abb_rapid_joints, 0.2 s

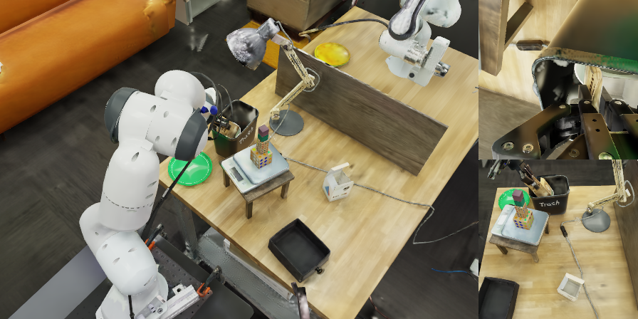R joints -13 24 34 -123 -84 143 82, 610 173 174, 54 -26 -80, 1 95 -31, 10. Camera -133 -480 1295, 47 37 -80, 62 -78 0
MoveAbsJ [-12.5,24.2,34.2,-123.0,-84.4,143.0,82.0], vmax, fine, tool0;
g_MoveTo 10.2;

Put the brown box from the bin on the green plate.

g_MoveTo 0.0;
